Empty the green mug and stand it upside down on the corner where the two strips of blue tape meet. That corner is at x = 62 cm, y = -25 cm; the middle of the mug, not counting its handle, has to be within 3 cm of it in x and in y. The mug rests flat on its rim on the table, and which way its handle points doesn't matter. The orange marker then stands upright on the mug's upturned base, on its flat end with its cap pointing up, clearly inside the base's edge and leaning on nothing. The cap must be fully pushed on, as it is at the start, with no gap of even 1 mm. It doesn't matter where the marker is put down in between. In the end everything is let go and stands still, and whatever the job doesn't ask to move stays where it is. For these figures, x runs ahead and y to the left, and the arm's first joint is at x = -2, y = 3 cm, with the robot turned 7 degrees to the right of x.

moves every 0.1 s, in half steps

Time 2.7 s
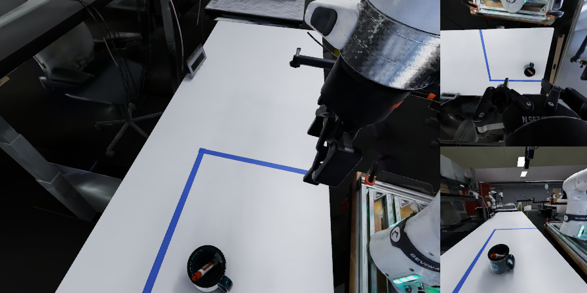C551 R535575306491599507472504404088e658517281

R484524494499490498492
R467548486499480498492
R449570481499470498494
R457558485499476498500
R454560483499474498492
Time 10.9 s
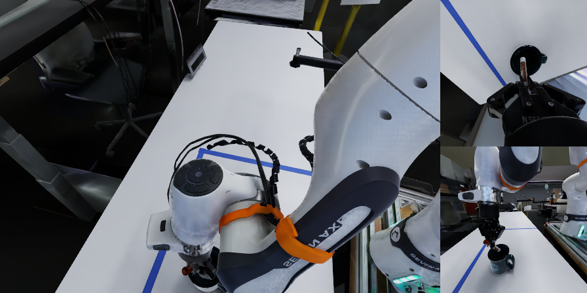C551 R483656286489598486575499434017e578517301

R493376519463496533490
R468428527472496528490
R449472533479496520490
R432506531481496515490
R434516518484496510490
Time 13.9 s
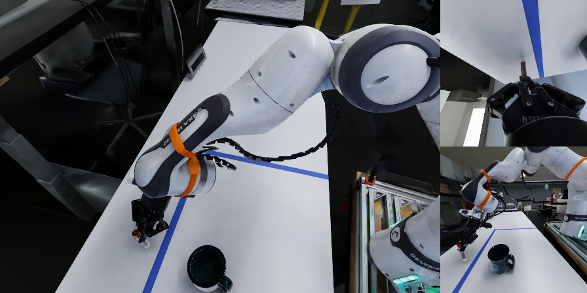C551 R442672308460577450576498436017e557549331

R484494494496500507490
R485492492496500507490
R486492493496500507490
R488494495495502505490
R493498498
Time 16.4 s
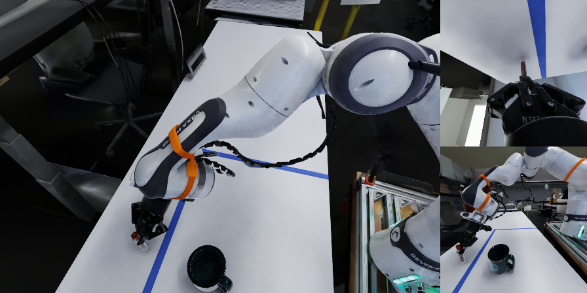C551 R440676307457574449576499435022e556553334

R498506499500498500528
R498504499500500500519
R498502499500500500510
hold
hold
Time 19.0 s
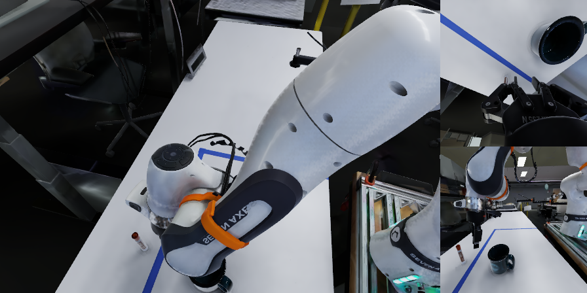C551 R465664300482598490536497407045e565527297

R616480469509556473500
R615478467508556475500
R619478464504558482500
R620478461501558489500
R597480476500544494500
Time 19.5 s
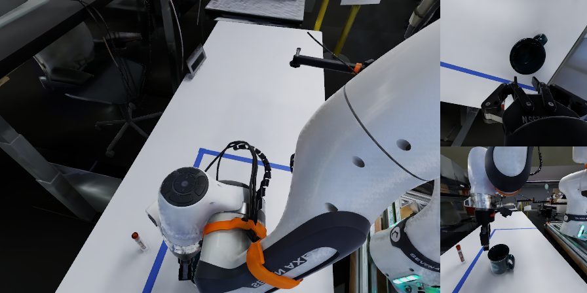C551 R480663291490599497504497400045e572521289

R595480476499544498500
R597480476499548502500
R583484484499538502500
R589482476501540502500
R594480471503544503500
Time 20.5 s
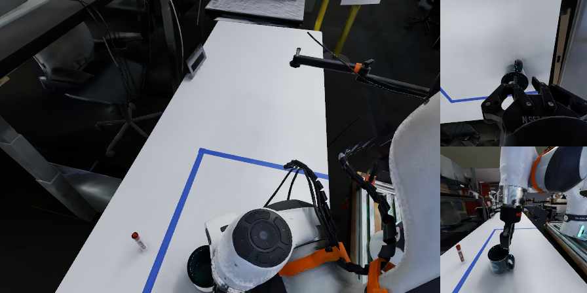C551 R501660279486599505459499409045e588513286

R550510495500528500500
R540518502499524498500
R531518506501520498500
R525520508502516499500
R521522509504514499500
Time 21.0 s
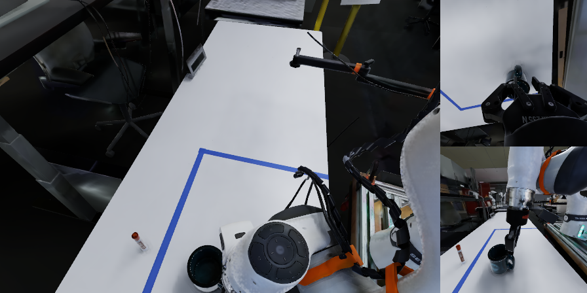C551 R506662277486599506449498414045e589513286

R521526509504514499500
R521526509504514499500
R519522509504512499500
R517516510501508498500
R513510511501506498500
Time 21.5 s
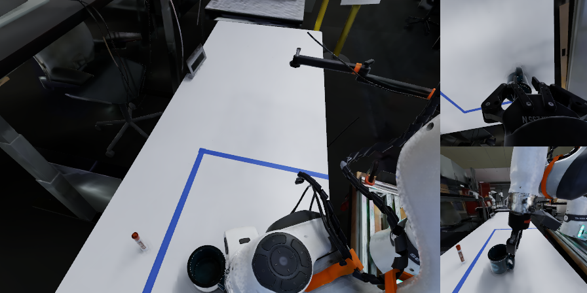C551 R507664276486599508445499416045e587513284

R514506513501506498500
R511506511501506498500
R511506511501506498500
R511506511
R511504509
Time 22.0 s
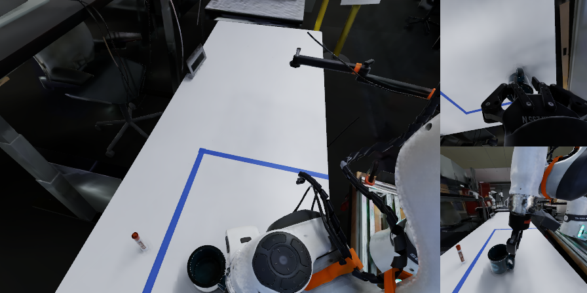C551 R508665277487599508443500418045e587514283

R508502506
R503500503
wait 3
R496528501
R493558504500502500500
R492558502
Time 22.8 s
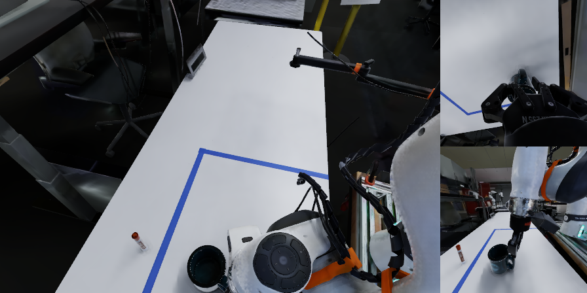C551 R509668278488599509442501418045e585515282

R486578502
R479588499
R479572498
R477562500
R479548499
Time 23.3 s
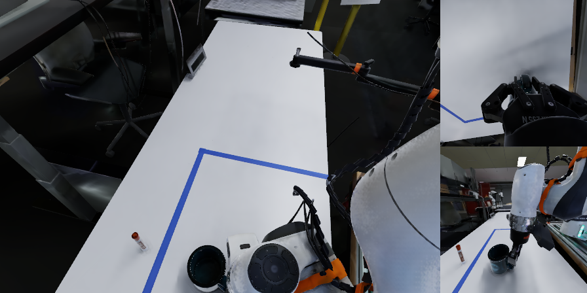C551 R509680279488599510441501419045e575521278

R481534497
R482524496
R484516496
R486510495
R486508495
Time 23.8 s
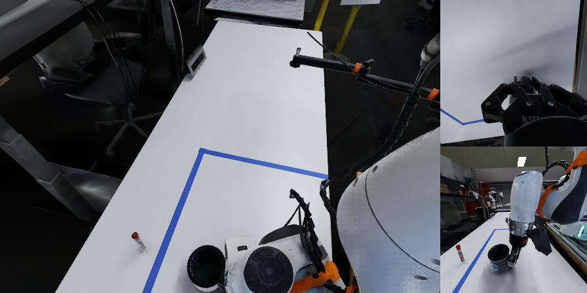C551 R508683279488599510441502419045e572524277

R488506495
R488506495497500503460
R491506496499500502460
R495506497498500501460
R498504499500500500468
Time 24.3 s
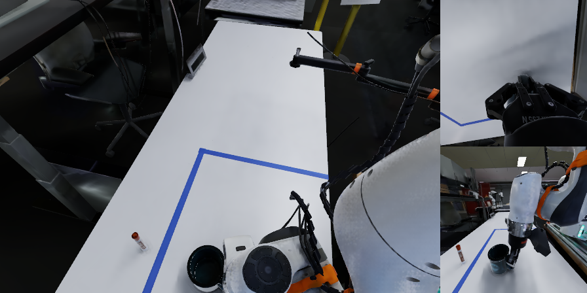C551 R506683279487599509441500419026e571525277

R499502498500500500474
R500502500500500500474
R500502500500500500474
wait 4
R495482503494500491490
R488464508487500483490
R483444515483498474490
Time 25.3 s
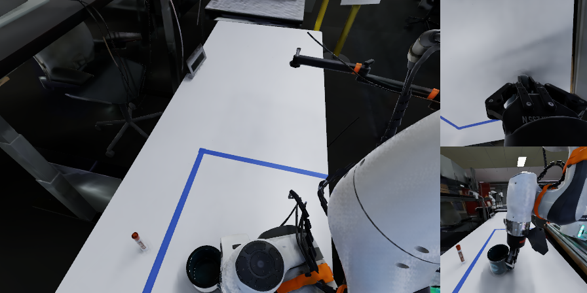C551 R505683279491599505441499419026e570524281

R482426524481498470490
R481414530480488466490
R484408531478480465490
R486408531477474463490
R486408533477472463490
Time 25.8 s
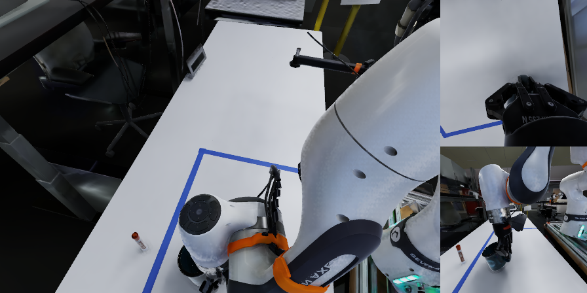C551 R502674285514599493449501414026e571522294

R489414551480468464490
R489422567484466465490
R491440558489474474490
R492454569494474477490
R497462580499472480490
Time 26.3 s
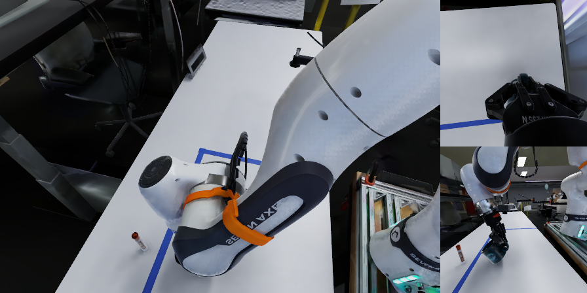C551 R500665294532594486466498406026e568524300

R498462594500470477490
R498458608502468477490
R498454616502468477490
R497454619502468479490
R496454617504468478490
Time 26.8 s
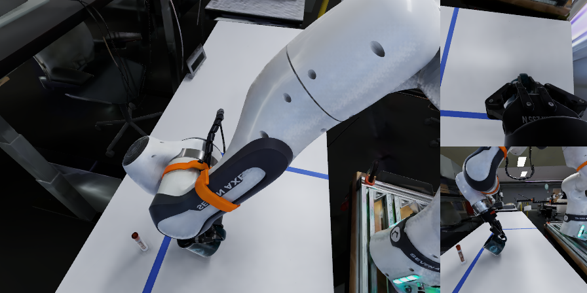C551 R499663311545589490485497401026e563530305

R498456616506468476490
R498456616508466475490
R496460617510466475490
R497462619512468476490
R497462619512468476490
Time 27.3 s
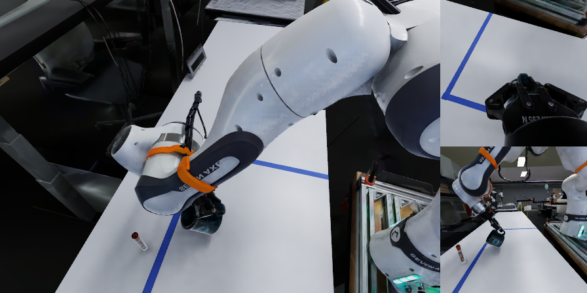C551 R499663329556583500505497400026e557537309

R497460621512468476490
R496458623514468474490
R496456621514468475490
R494454622516470475490
R494452622516470475490
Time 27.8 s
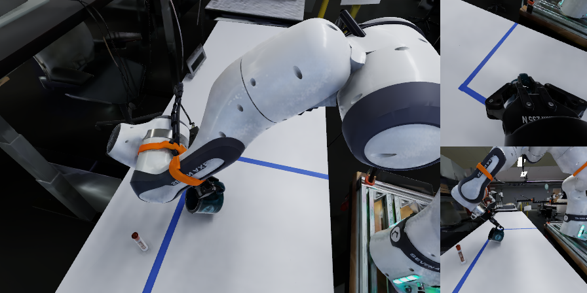C551 R498663348564576514525496403026e551546312

R494454624518470476490
R495454626518470476490
R495456626521470478490
R495456626523470477490
R492456624525468477490
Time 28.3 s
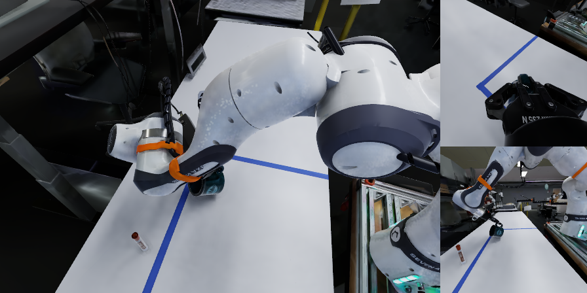C551 R497662367567568530544496410026e548553314

R492456624525468479490
R490456625525470479490
R488456625524470481490
R486458626524468483490
R484458626524468483490
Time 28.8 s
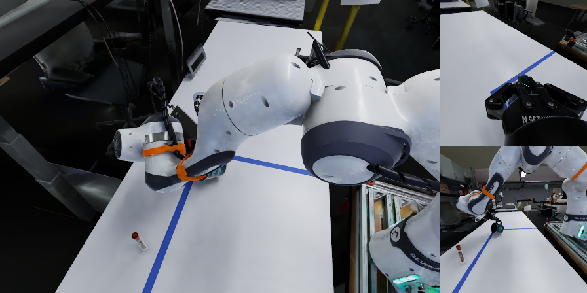C551 R497662386567557547560495420026e545559316

R482460625527466484490
R480460626527466486490
R480462626528466488490
R480464624528466490490
R480464624528466490490
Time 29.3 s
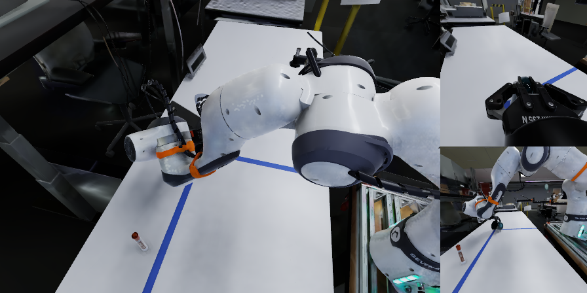C551 R495661405560546565575496434026e545564318

R482466617529468492490
R487466590523476494490
R488468578522480496490
R500500500500500500490
R500500500500500500490
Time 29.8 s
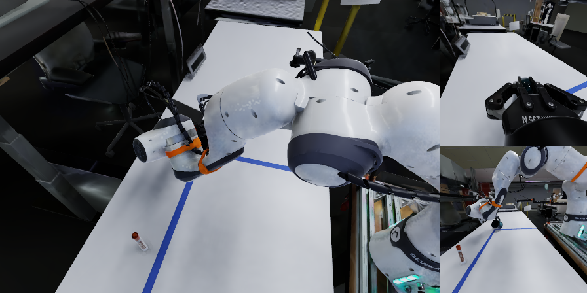C551 R494661415555541573581495441026e544566319

R502500493
R502500493
R502500493
R502500493
R504480499
R505462505
R508460531510498499490
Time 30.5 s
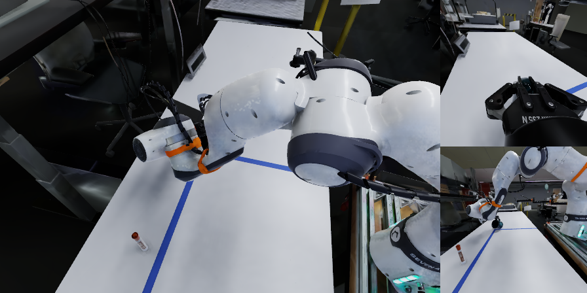C551 R494661415555541572581494441026e544566319

R509456556521492494490
R508456576531486492490
R505456586537484490490
R501458581536484494490
R495460559531488498490
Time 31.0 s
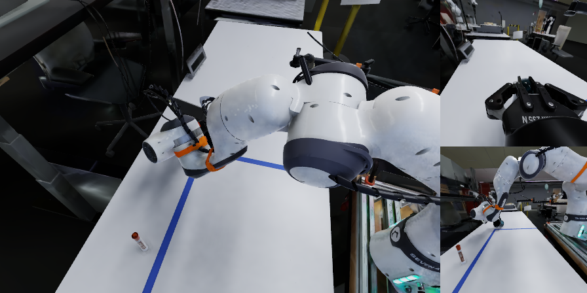C551 R497660425553531579584493446026e544569321

R488462549527488501490
R485462543527490501490
R485464543528490503490
R484464542526490503490
R486464539526490503490
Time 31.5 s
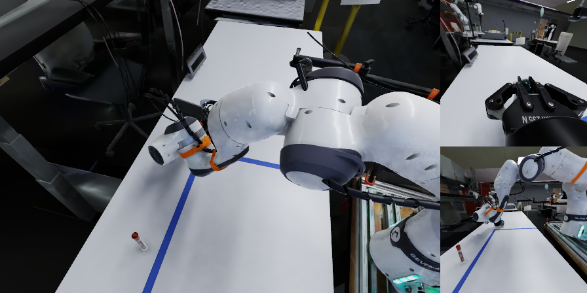C551 R497660430551524583586494449026e543572321

R485466537524490504490
R485466537524490504490
R484466533524490504490
R483466528520492505490
R483468521518494505490
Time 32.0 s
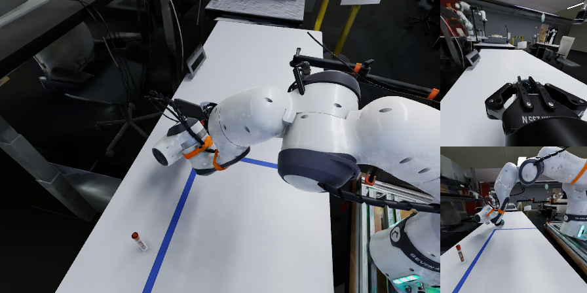C551 R497660433549519585587495451026e543575322

R484468517517494508490
R483468515517494508490
R483468515517494508490
R485468512514496507490
R484468510512496505490
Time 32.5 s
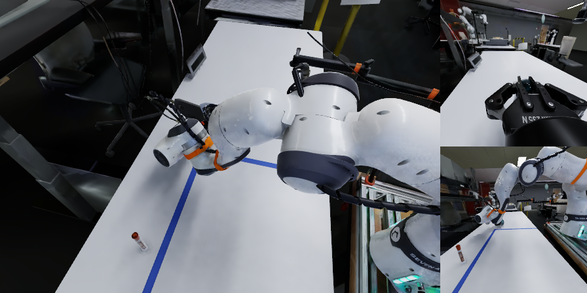C551 R497659435548517586588498452026e543575321

R486470508509496504490
R489470507507498502490
R493472504
R497474503
R500482500
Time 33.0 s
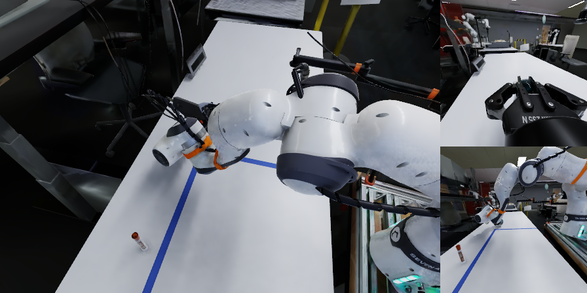C551 R495657436546515588588502453026e543576321

R505488497
R507492496
R507492496
R507492496
R507494496
R505496495
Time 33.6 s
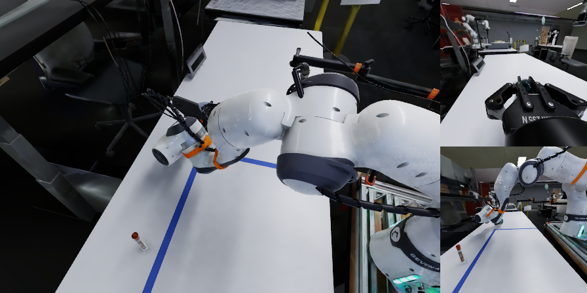C551 R495656436546514587588502453026e543575321

R503498495
R503500495
R503502497
R503504497
R503504497
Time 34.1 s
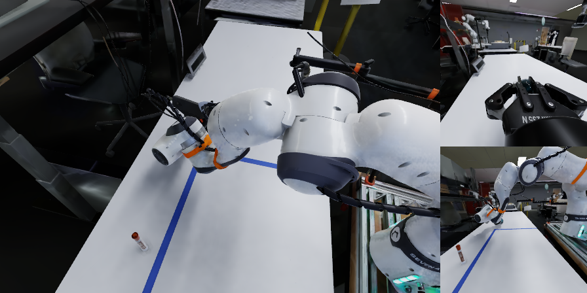C551 R495655436547514587588501453026e543575321

R501504498
hold
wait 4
R490508515
R476514527
R470520533
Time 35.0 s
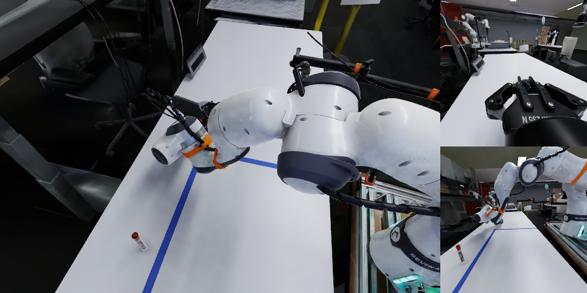C551 R495655436547515587588501453026e543575321

R468528536
R475536530
R482540519
R484534510
R487526506
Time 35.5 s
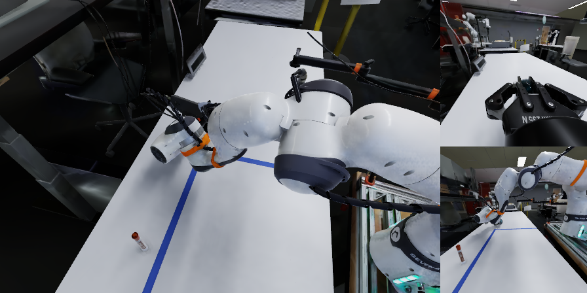C551 R492658440546515587588501453026e543581324

R488520495
R492516486
R494516477
R496514470
R497512466
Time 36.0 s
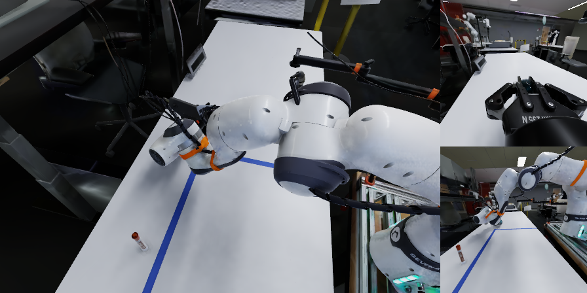C551 R491659437546514587588500453026e543582323

R501514466
R504514468499502502490
R509514471
R509514471497502505490
R511514470497502505490
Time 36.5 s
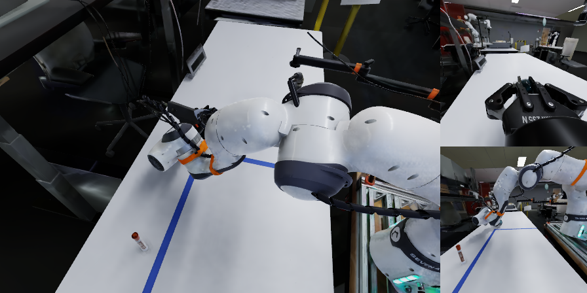C551 R491659433546514588589499454026e542580321

R510514475497502505490
R509514479497502505490
R507514486497502505490
R506514490497502505490
R506514492497502505490
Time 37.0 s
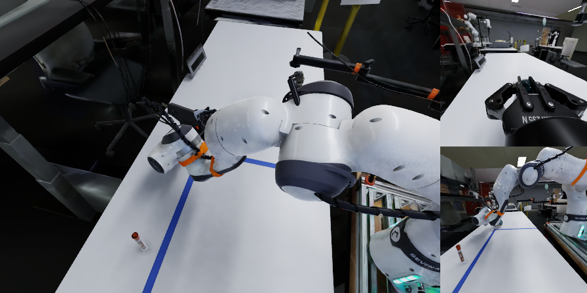C551 R491659431546514588589499454026e542579320

R505514495497502505490
R505514495497502505490
R503514495
R501514496
R499514496
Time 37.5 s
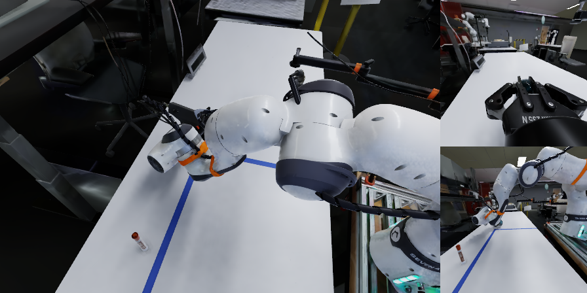C551 R492659431547515587588501452026e542578320

R499514496
R498514499
R498514499
R498514501
R498514501
R498514501
R494512493505500497490
R490510484513500494490
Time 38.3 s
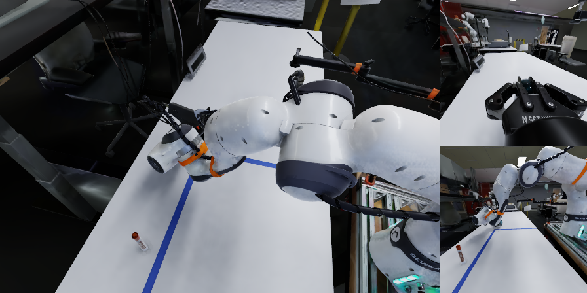C551 R492659430547515587588501453026e542578319

R485508477520500490490
R484506471525500487490
R485506477522500488490
R488508487516500491490
R491508498509500495514
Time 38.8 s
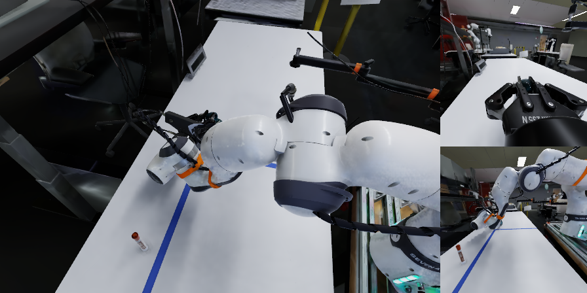C551 R491659426547505588588500453026e540584315

R495508503506500498510
R495508505506502498510
R496502507506502498505
R494492510506502500500
R494482510506502500500
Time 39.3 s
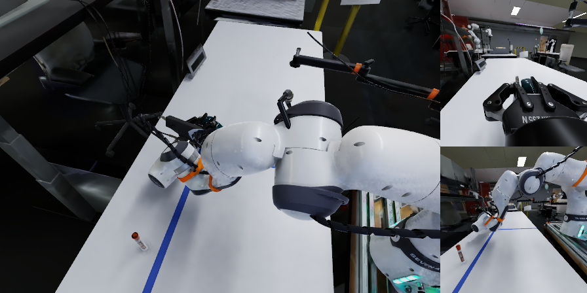C551 R491663426547504588588500453037e540587316

R493478506
R497482503
R498488501
R498494499
R499498498
